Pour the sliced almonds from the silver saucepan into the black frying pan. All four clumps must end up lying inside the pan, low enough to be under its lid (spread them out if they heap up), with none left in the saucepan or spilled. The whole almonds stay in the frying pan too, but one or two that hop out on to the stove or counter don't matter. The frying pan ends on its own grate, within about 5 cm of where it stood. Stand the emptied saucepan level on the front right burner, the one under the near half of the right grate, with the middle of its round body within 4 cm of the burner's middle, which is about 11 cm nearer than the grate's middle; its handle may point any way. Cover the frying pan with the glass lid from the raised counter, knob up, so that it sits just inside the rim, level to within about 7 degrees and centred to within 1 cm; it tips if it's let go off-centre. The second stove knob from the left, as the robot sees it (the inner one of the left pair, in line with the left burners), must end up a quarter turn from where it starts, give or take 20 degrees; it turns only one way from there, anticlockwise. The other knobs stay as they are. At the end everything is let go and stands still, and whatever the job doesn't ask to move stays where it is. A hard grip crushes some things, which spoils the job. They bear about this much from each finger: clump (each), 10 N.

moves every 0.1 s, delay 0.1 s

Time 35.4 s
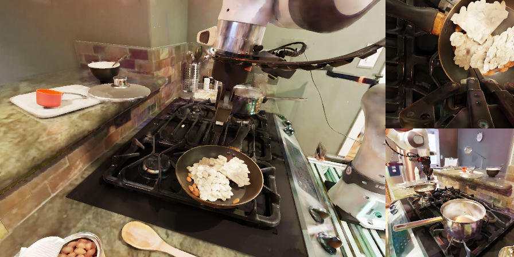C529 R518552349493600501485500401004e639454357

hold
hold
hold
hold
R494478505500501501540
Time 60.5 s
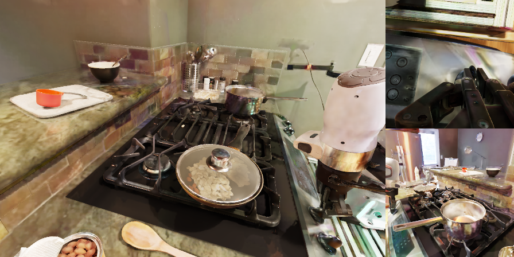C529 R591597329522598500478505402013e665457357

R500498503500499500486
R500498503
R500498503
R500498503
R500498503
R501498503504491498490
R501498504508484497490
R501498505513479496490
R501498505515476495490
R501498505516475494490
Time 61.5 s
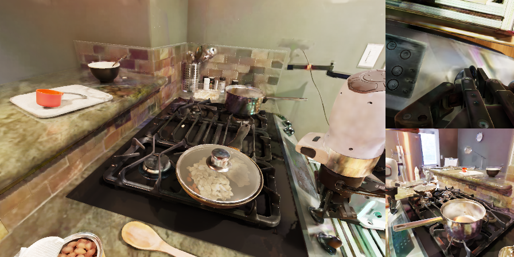C529 R591597330521597512495513401013e663457356

R500497505516475494490
R500497505516476493490
R500497505517476493490
R500497505517476494490
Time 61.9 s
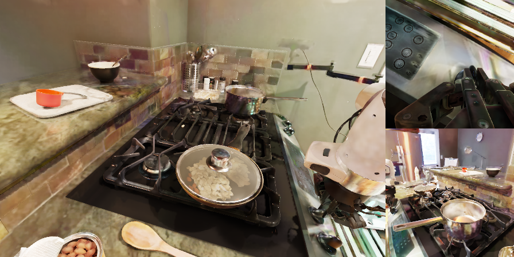C529 R591597330520593530521526406013e657456353

R500497505517476494490
R500497504517476494490
R500497504517476494490
R500497504517476494490
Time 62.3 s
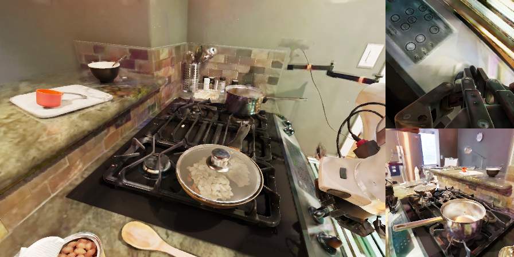C529 R590596331514587548545538419013e652455350

R500497504517476495490
R499497504517476495490
R499497504517476495490
R499497503517476495490
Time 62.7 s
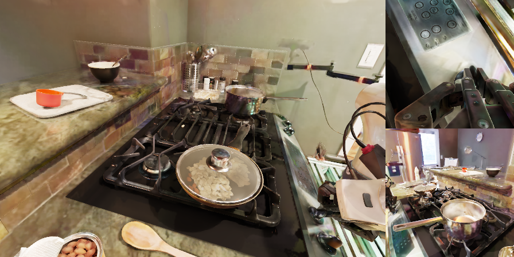C529 R590596332504579562564546438013e646455347

R499497503517476496490
R499497503517476496490
R499497503517476496490
R499497503517476496490
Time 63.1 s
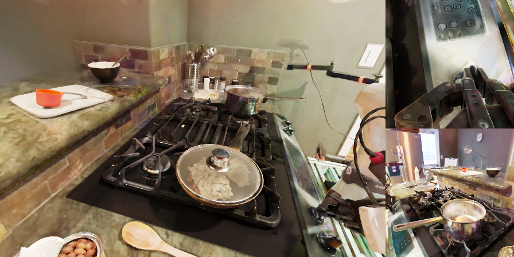C529 R589596332490569572579550463013e641455344

R499497502517476496490
R500497502513483498490
R500498502509490499490
R501498502506496500530
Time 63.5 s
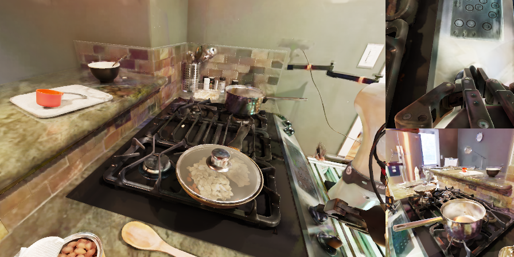C529 R589595332478561576585550485013e637456343

R501498502504498500530
R501498502503498501530
R500498500503498502521
R498497499502498502512
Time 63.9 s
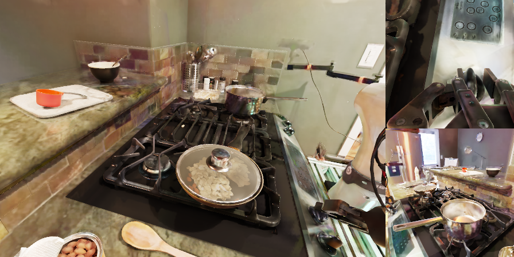C529 R590596333478559577586549487041e635456342

R497497498
R497498497
R498499498
hold
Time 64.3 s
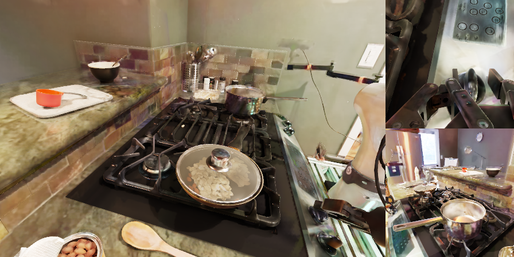C529 R589595333476558578586550489044e635456342

hold
hold
hold
hold
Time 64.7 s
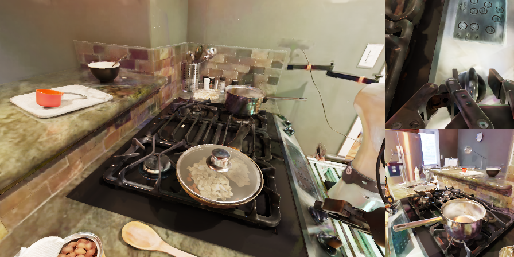C529 R589595333476558578585551489044e637456342

R508478495
R517456490
R520435484499500500540
R517420480498499501540
R510438486498498501540
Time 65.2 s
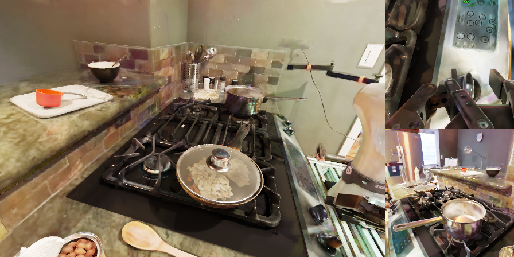C529 R594582328478556579585551488056e646456345

R506461494497498500532
R504484502498499499522e535506514
R505496505498501497513
R505501506499501497500
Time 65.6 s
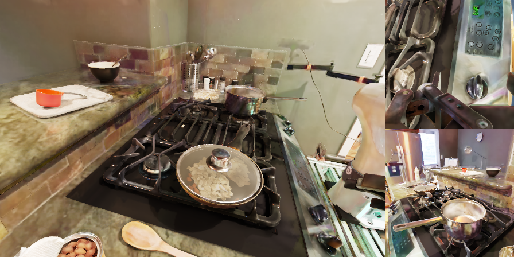C529 R594572325474557578584553490087e660456351

R505502506499501497500
R503501505
R501500503
hold
